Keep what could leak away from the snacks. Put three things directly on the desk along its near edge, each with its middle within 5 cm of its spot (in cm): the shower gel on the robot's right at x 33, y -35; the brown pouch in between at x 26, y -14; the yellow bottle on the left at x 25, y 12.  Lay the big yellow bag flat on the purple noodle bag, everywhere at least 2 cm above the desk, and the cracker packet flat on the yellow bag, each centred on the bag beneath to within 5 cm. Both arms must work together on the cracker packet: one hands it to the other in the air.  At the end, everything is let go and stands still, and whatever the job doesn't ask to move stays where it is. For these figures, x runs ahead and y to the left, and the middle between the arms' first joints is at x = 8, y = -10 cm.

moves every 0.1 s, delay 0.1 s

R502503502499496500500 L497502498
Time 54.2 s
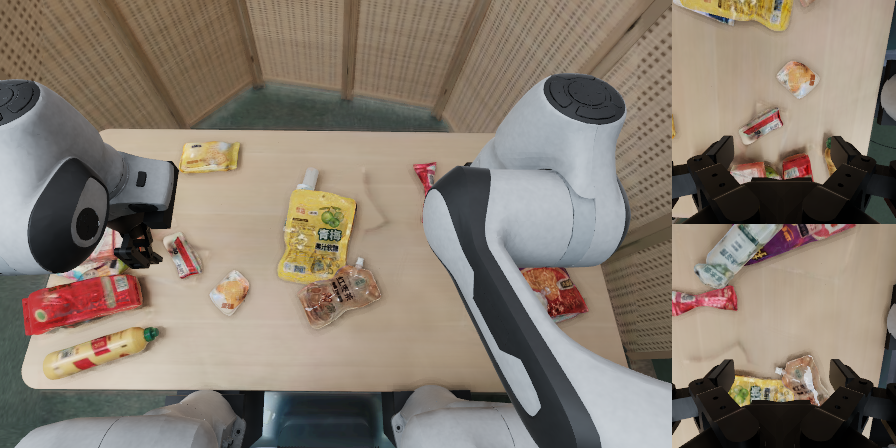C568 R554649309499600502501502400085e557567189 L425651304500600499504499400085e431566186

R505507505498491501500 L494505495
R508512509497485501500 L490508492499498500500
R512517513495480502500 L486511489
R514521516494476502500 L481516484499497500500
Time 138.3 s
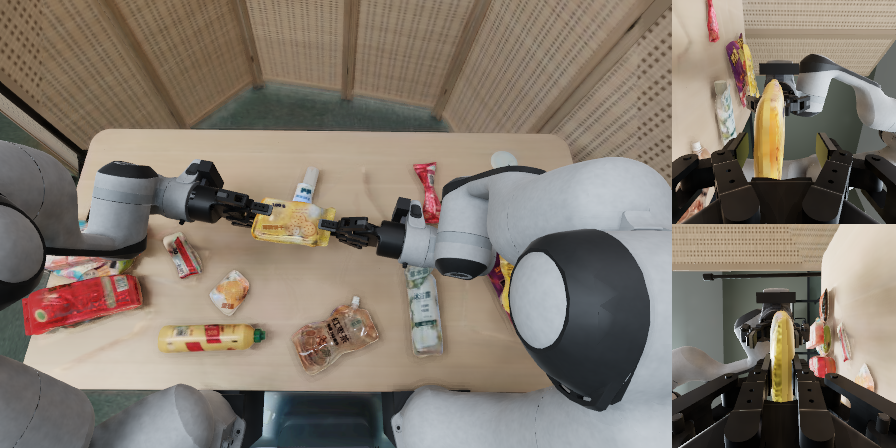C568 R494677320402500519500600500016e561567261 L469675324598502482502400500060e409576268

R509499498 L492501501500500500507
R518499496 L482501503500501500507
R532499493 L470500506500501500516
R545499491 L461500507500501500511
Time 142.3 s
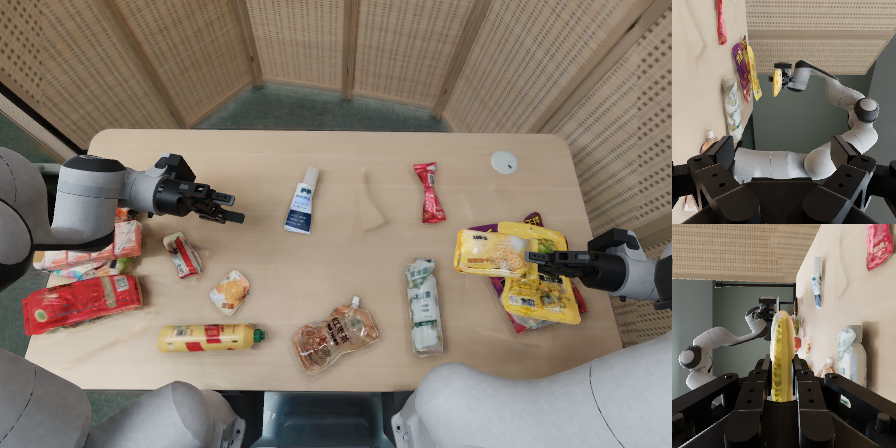C568 R600680304402508520508600501016e602582259 L452675327598501481501400500085e403579269

R541511491497499501490
R543511490497499501490
R545511490497498502490
R548511489497498502490
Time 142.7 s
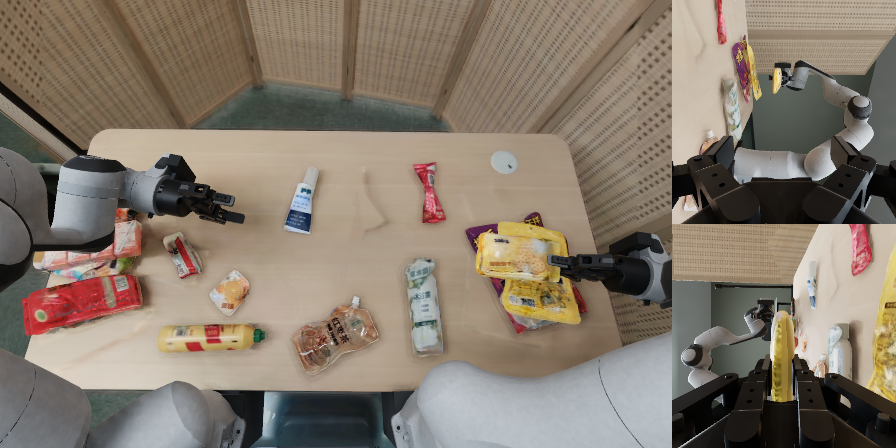C568 R613681302403509521509600501016e608587259 L452675327598501481501400500085e403579269

R541511491497498501490
R539512491497498501490
R534512491497498501490
R531511492496498502490
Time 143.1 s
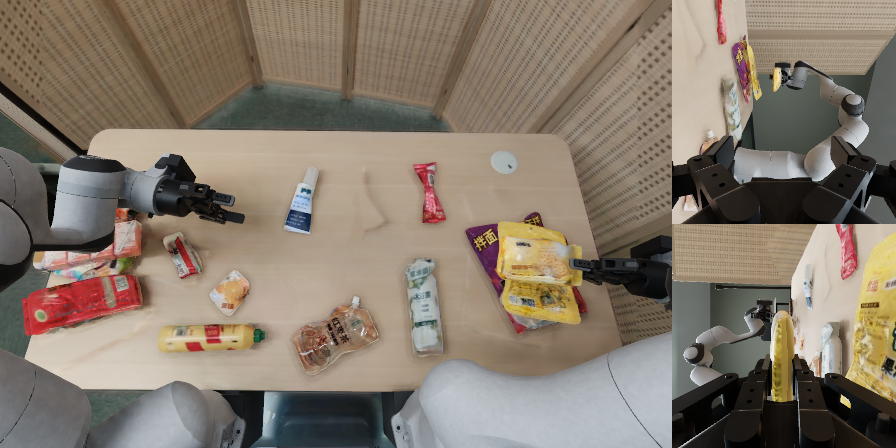C568 R624682301403509521510600501016e613592259 L452675327598501481501400500085e403579269

R528510492496498502490
R525510492497498502490
R518510493497498502490
R516510493497498501490
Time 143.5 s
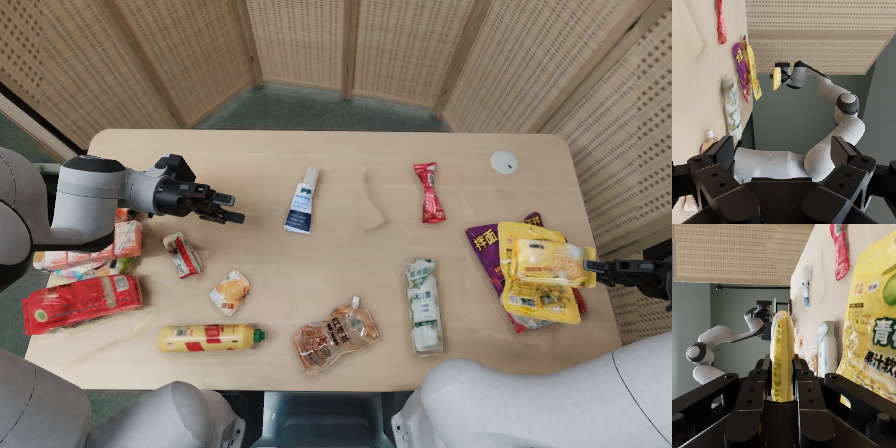C568 R630682300403509521510600501016e616596258 L452675327598501481501400500085e403579269

R514510493497498501490
R514509493497498501490
R515508493497498502490
R515508492497498502490
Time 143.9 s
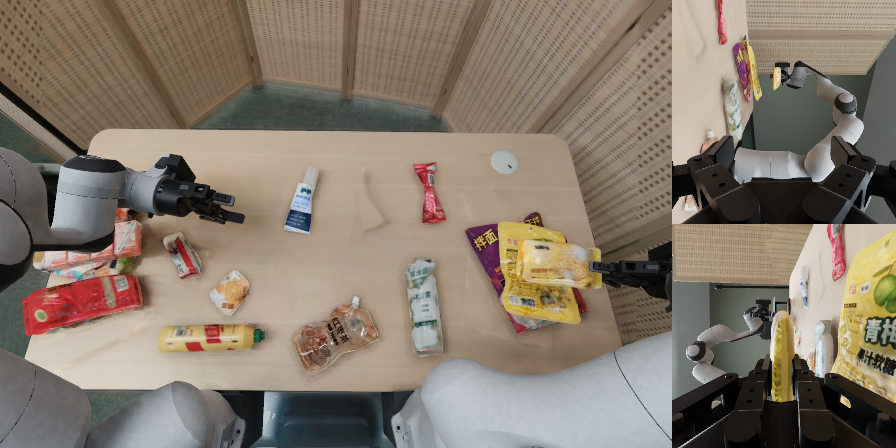C568 R633683300402510520510599501016e617599258 L452675327598502481502400500085e403579269

R514509493497499502490
R511509493497499501490
R508509494497499501490
R505508494497499501490
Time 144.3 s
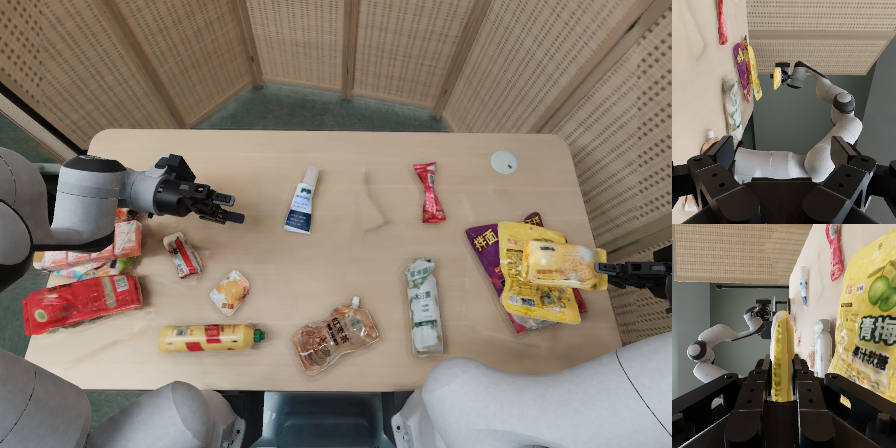C568 R635683300403510520510599501016e619600258 L452675327598502481502400500085e403579269

R504508495497498502490
R504508494497498502490
R504507495
R503506497
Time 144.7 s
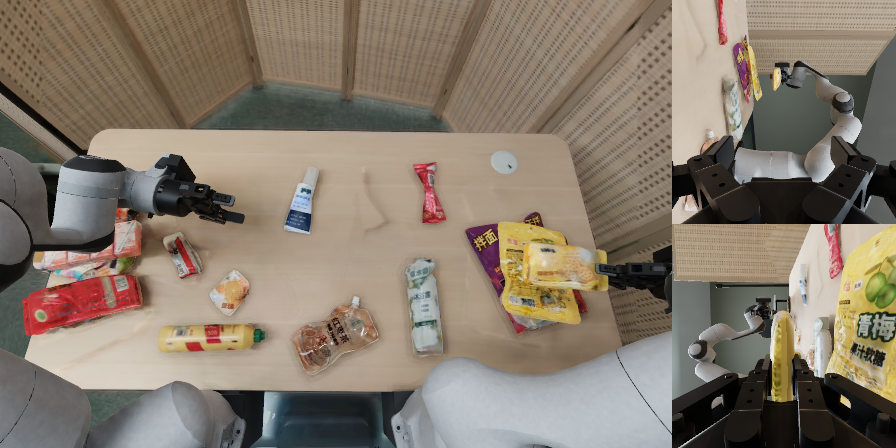C568 R636684299402509519509600499016e619602258 L452675327598502481502400500085e403579269

R502503498
hold
hold
R500498500
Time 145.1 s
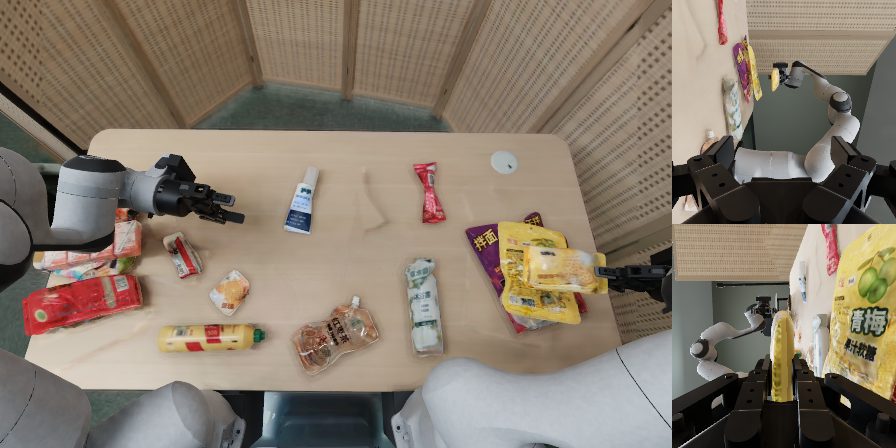C568 R636685298402508518508600498016e620604259 L452675327598502481502400500085e403579269

R499498500
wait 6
R496511501500501497490
R493523501499501494490
R491537502499501493490
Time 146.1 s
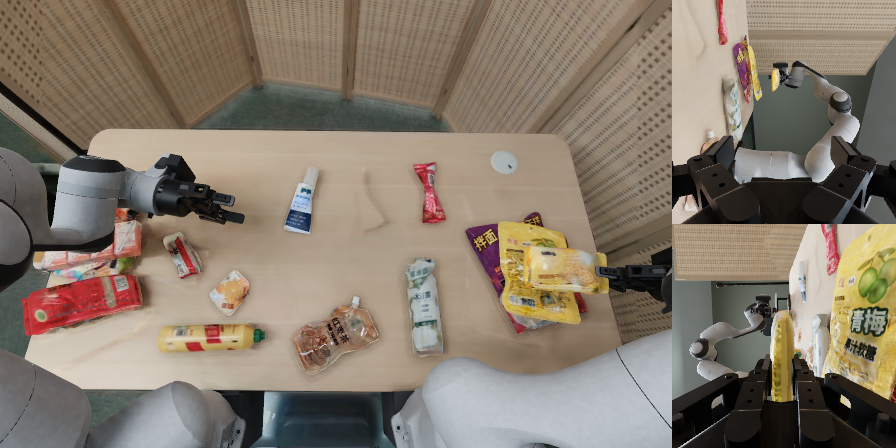C568 R637687298402510518509600497016e620604259 L452675327598502481502400500085e403579269

R490547502500500493490
R490540502501499495490
R493535502501499497490
R496529502
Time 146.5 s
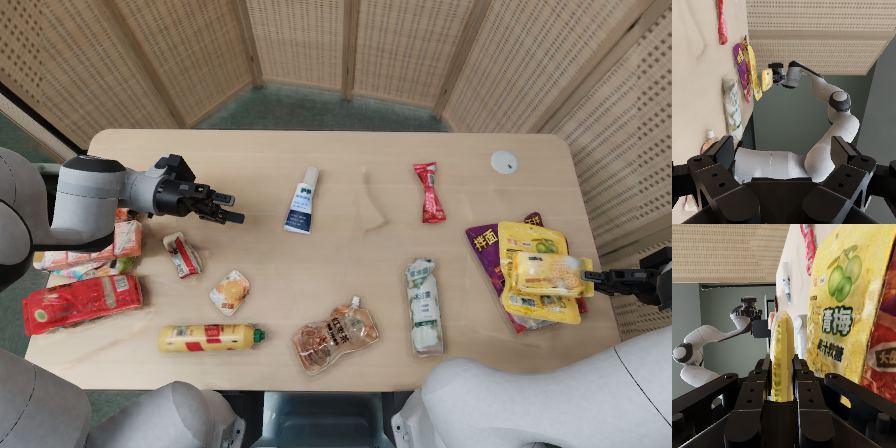C568 R635696298403514519514599496016e620605260 L452675327598502481502400500085e403579269

R498521502
R500515502
R500511503502499498490
R501509503502499497490
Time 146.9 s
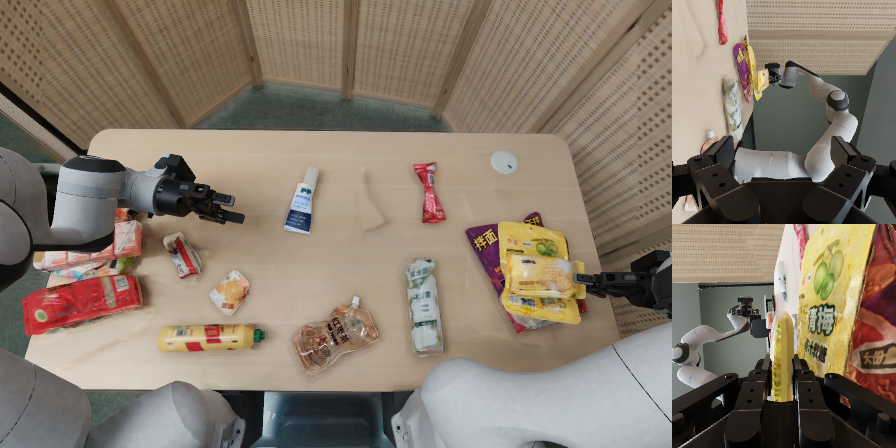C568 R634699298403514519513599495016e621607261 L452675327598502481502400500085e403579269

R501509503502499497490
R501509503502499498490
R500508503501499498516
R500506502501499499516
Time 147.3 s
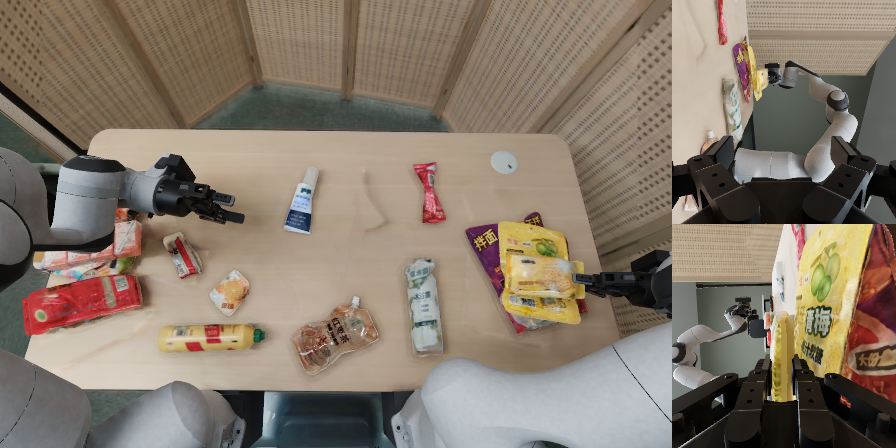C568 R634700298403515519515599496016e621607261 L452675327598502481502400500085e403579269

R500504501501500499516
R501503500500500500508
R502502500
hold
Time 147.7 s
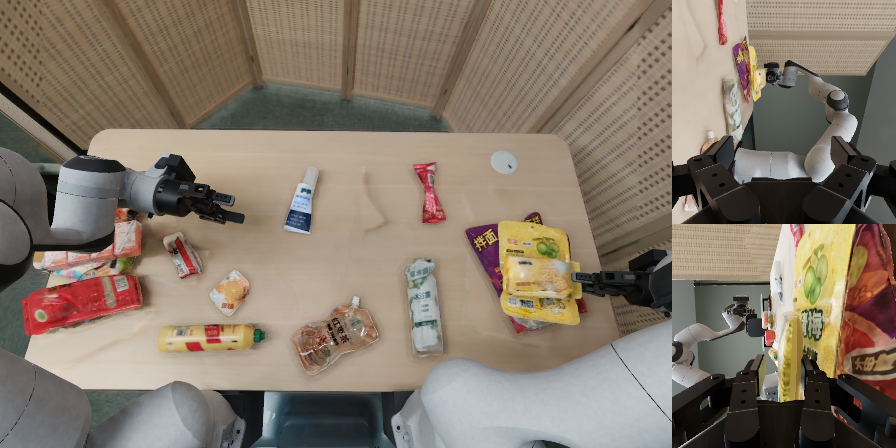C568 R634701299403516518516599497032e621607261 L452675327598502481502400500085e403579269

hold
hold
hold
hold
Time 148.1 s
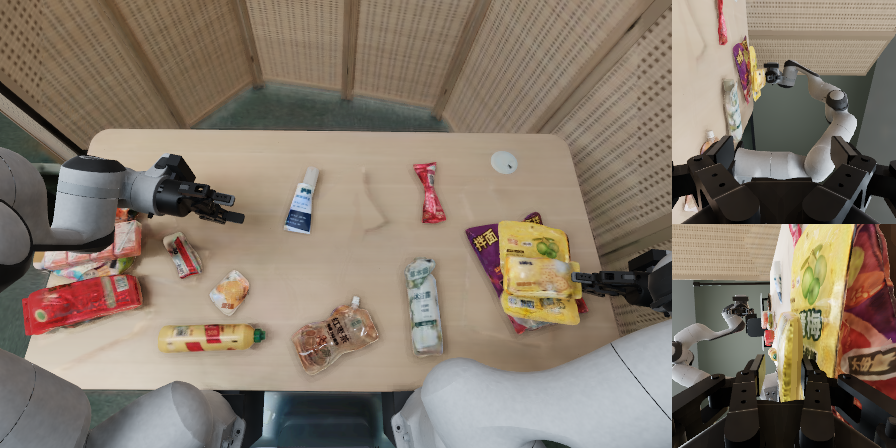C568 R634702299403516518516599497032e621607262 L452675327598501481502400500085e403579269

hold
R499499500499500494500
R498499500498500488500
R496498500496500481500
R492494500495500476500
R488490499495500474500
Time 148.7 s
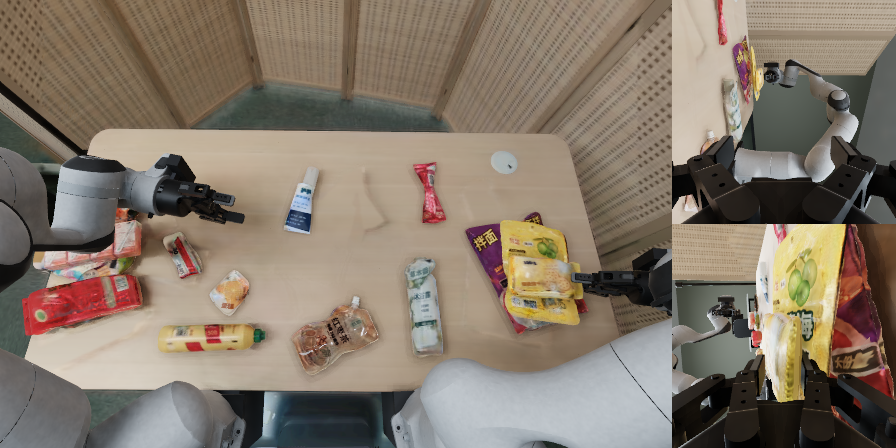C568 R636705299405527517526596495032e619604262 L452675327598501481502400500085e403579269

R486488498495500473500
R487487496496501474500
R490488493496501476500
R496487490497502481500
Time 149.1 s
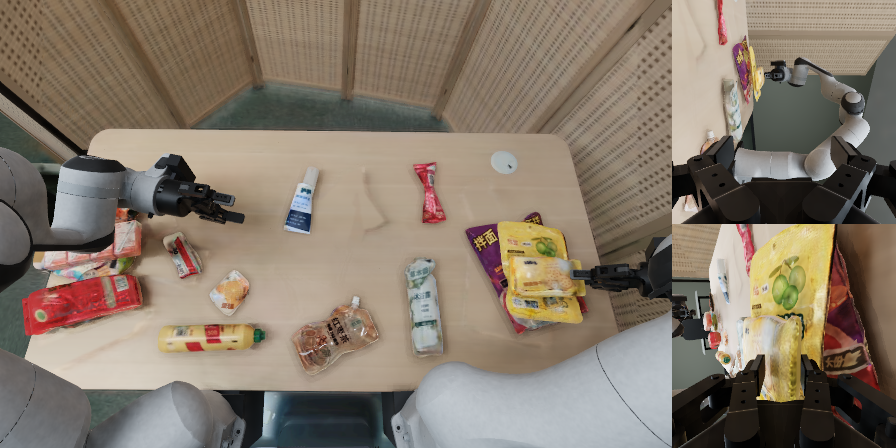C568 R637704301415551514551586491032e609592263 L452675327598501481502400500085e403579269

R502486489497502485500
R504483489498503491500
R505480490498503495500
R509473491499502498500
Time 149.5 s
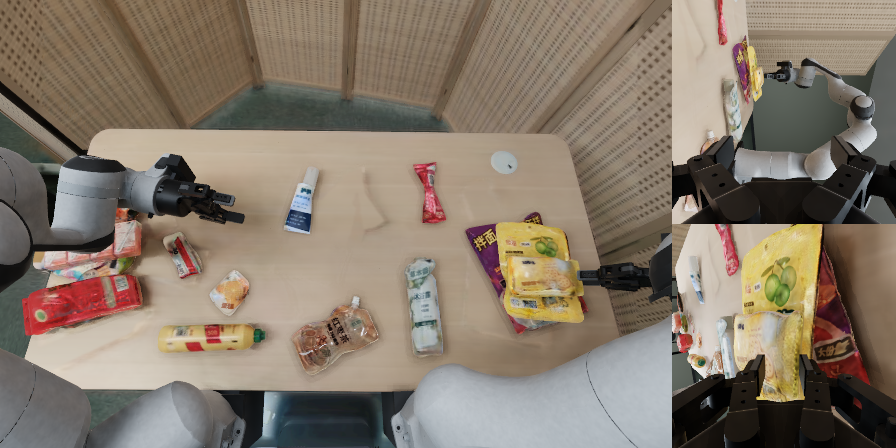C568 R641701299424563514562577490032e603584261 L452675327598501481502400500085e403579269

R514466491
R513465493
R512467494
R506476495
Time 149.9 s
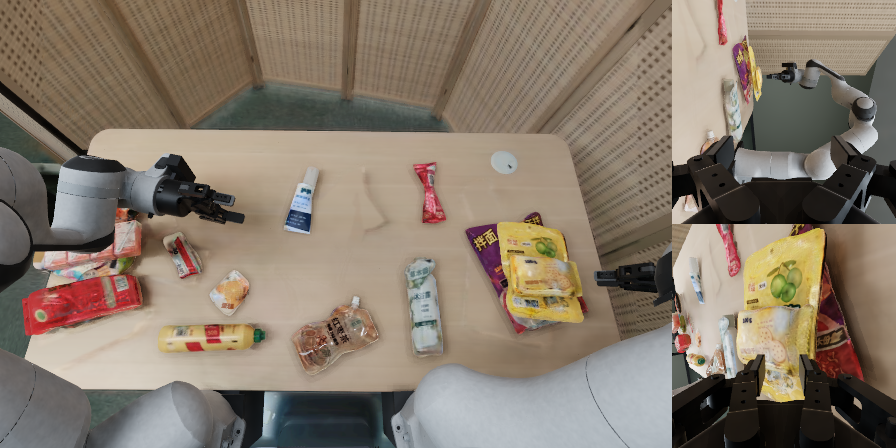C568 R646694297425565514564576489032e602582259 L452675327598501481502400500085e403579269

R500485496
R495491496
R493493497
R493493497
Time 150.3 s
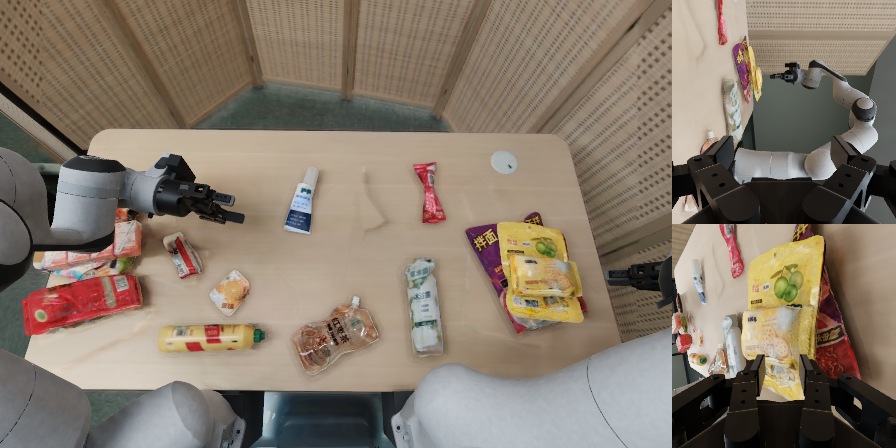C568 R648691297426565514565576489032e602582258 L452675327598501481502400500085e403579269

R494494497
R496495498
R497496498
R497498498
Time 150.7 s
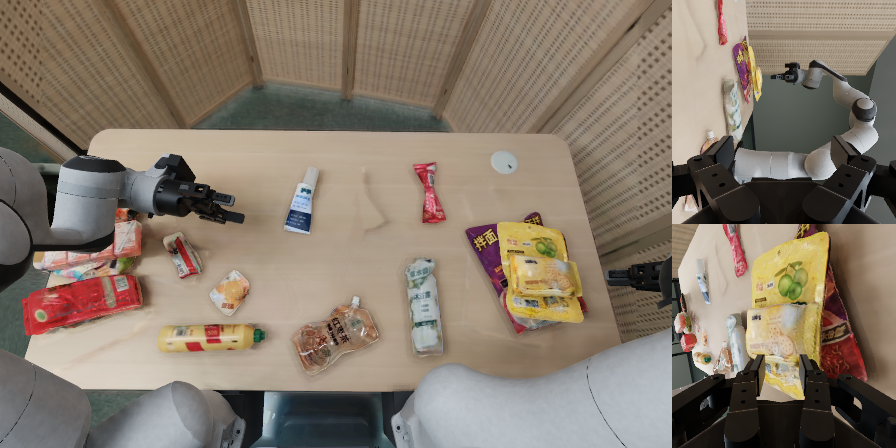C568 R647690297425564514563577488032e602581258 L452675327598501481502400500085e403579269

R497499499
R498500499
hold
hold
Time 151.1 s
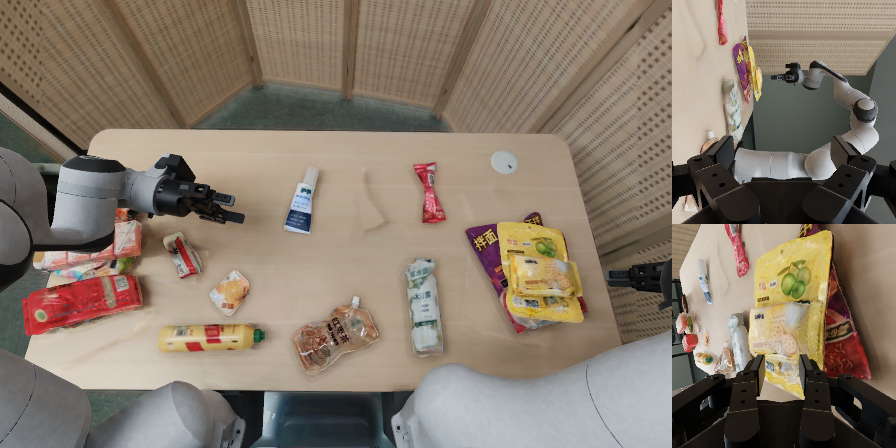C568 R646689296424564514563577488032e601581257 L452675327598501481502400500085e403579269

hold
R501502501
R501502501
R501502501
R501502501
R501502501
R501502501
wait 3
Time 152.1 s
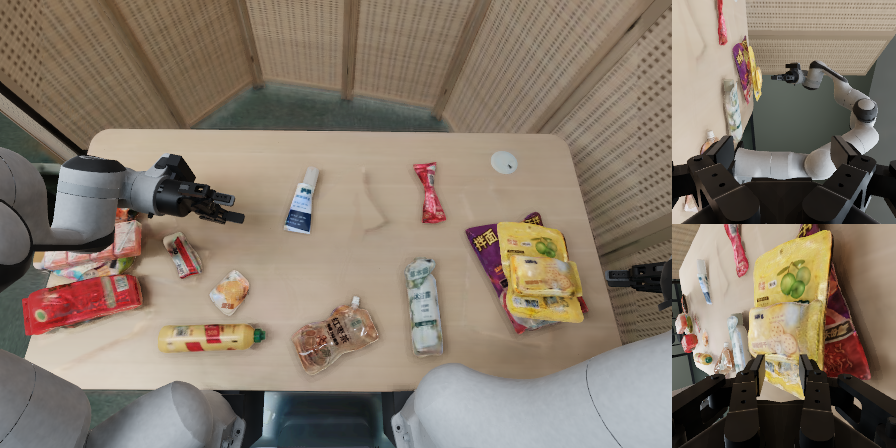C568 R647689296425564514563577488032e601580257 L452675327598501481502400500085e403579269

hold
hold
hold
hold
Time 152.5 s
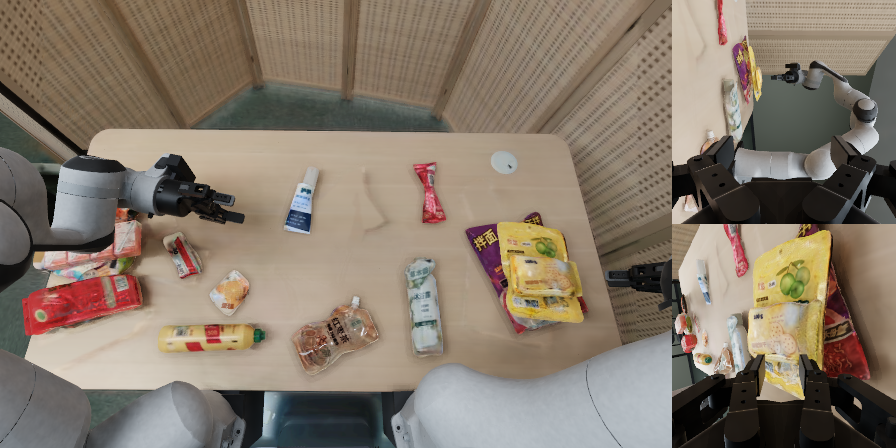C568 R647689296425564514563577488032e601580257 L452675327598501481502400500085e403579269

hold
hold
hold
hold
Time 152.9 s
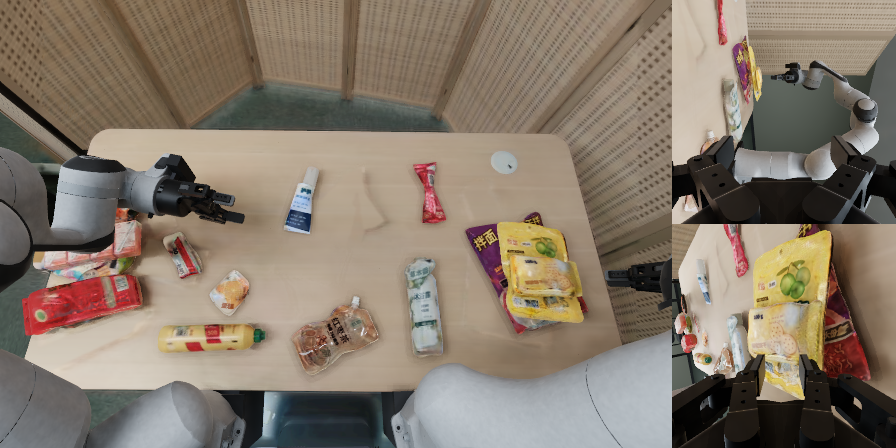C568 R646689296425564514563576488032e601580257 L452675327598501481502400500085e403579269

done
